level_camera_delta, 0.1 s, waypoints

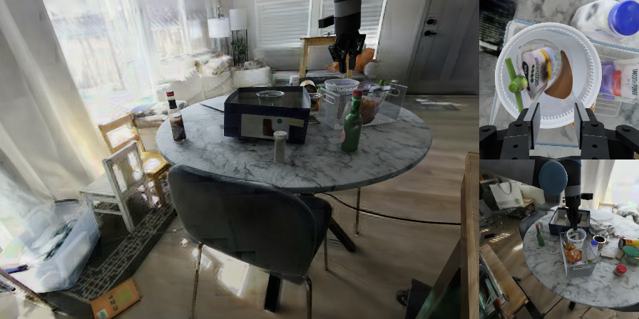R 360 129 845, 19 98 8, 90 -20 38, 30. Camera 334, -3 49 87, 100 7 0

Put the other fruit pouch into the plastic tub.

R598514538492492511499
